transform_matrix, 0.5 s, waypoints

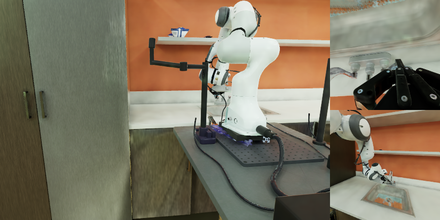R 700 -126 80, 60 -12 -79, 17 99 -2, 0. Camera -951 473 350, 97 -12 -22, -12 -99 0
matrix: -0.780 0.170 0.602 0.700 0.125 0.985 -0.117 -0.126 -0.613 -0.016 -0.790 0.080; gripper: 0.000

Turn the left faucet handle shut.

matrix: -0.784 0.129 0.607 0.738 0.103 0.992 -0.077 -0.093 -0.612 0.002 -0.791 0.083
